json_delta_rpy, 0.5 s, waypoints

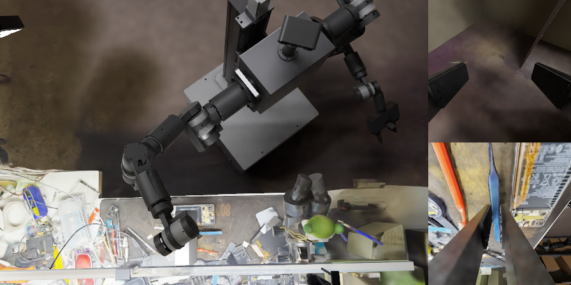R 376 -610 40, 14 19 -97, -81 59 0, 9. L 578 396 -436, 76 -1 -65, -2 -100 -1, 86. Base. Head -52 25. Camera 330 -507 1181, -15 11 -98, 60 80 0

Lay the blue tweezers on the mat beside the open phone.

{"right": {"position": {"x": -0.9, "y": 0.7, "z": -22.8}, "rotation": {"roll": 0.1, "pitch": 0.2, "yaw": -0.8}, "grip": 0.27}, "left": {"position": {"x": 0.0, "y": -0.1, "z": 0.0}}, "base": {"forward": -0.2, "left": -0.1, "turn_left": 0.0}}
